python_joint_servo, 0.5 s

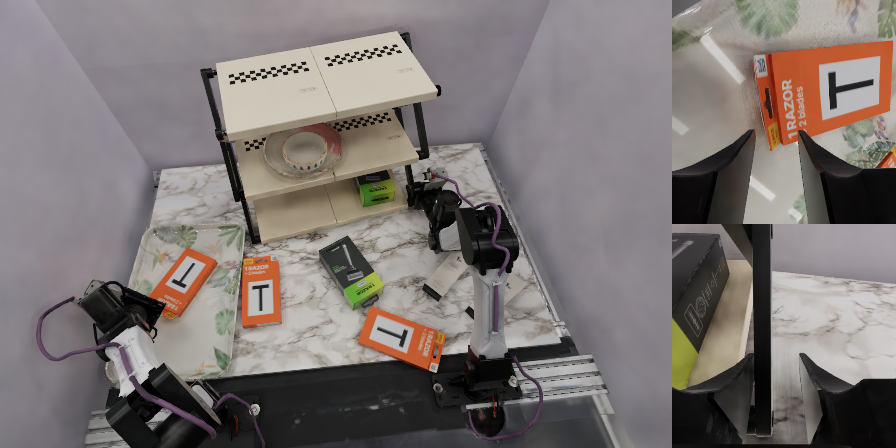R joints -1 134 64 68 -11 -2, 582 -282 48, 98 17 -4, 17 -99 1, 36. L joints 40 65 33 -15 12 -24, 246 455 74, 63 28 -73, 72 -56 40, 36. Camera -140 20 962, 55 -4 -83, -10 -99 -2
right.servo_j([-0.012, 2.342, 1.113, 1.190, -0.185, -0.029])
right.gripper.move(0.036)
left.servo_j([0.706, 1.142, 0.569, -0.255, 0.209, -0.424])
left.gripper.move(0.036)

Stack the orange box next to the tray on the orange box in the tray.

right.servo_j([0.000, 2.342, 1.110, 1.158, -0.177, -0.007])
right.gripper.move(0.000)
left.servo_j([0.668, 1.153, 0.617, -0.247, 0.513, -0.082])
left.gripper.move(0.070)
